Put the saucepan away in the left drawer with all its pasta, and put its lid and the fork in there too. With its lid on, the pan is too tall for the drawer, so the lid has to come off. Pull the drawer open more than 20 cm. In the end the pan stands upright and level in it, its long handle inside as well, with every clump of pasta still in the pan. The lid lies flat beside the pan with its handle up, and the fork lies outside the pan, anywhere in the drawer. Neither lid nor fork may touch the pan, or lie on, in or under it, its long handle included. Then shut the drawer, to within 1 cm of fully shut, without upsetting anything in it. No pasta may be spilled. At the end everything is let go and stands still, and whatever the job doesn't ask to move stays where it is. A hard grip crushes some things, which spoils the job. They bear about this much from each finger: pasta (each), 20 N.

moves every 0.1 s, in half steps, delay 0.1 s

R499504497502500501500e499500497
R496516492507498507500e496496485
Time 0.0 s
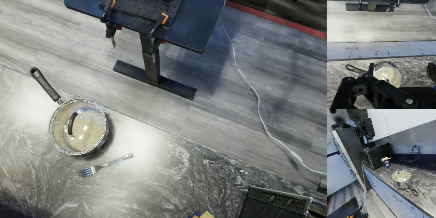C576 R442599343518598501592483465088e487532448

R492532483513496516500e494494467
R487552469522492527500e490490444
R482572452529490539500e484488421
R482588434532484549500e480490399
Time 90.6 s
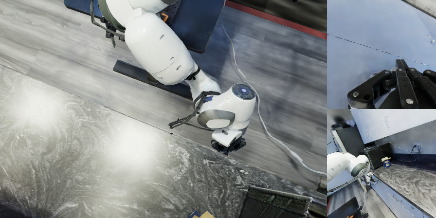C576 R563744267504589455600498506012e487615349

R519490564499500504514
R521482580499500504516
R517446585498500506522
R511412583498502506516
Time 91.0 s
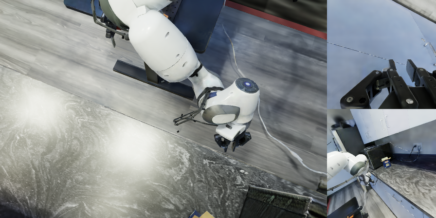C576 R568742274506589456600497507028e488610349

R502402572497502508522
R495404564499502509513
R484438552500502507508
R475470544503504507500
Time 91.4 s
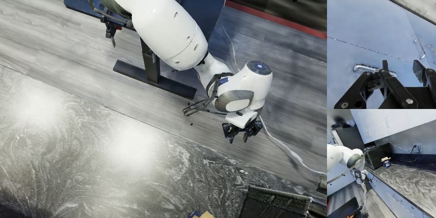C576 R572728280506588453600498508051e488599350

R472494537505506506500
R476506532507506505500
R482510526507504505500
R486508524505504503500
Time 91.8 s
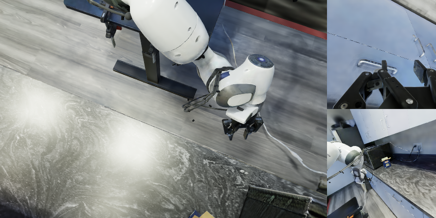C576 R570727282504588453600499508051e488595351

R491504520
R495500514
R498496506
R500496500
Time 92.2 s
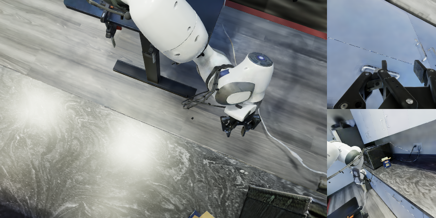C576 R569728285503589455600500507051e487595351

hold
hold
hold
hold
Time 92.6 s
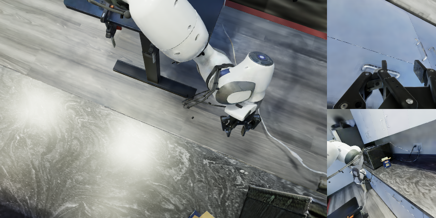C576 R568727285503589455600500506051e487594351

hold
hold
hold
hold
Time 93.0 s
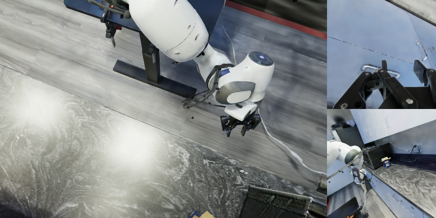C576 R568727285503589455600500506051e487594351

hold
hold
hold
hold
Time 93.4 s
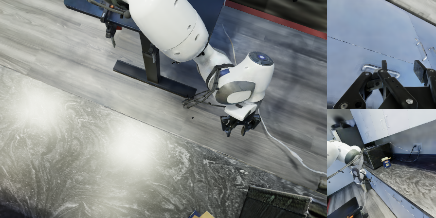C576 R568727285503589455600500506051e487594351

hold
hold
hold
hold
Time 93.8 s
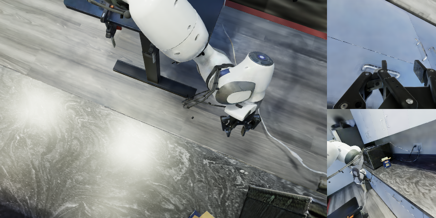C576 R568727285503589455600500506051e487594351

done
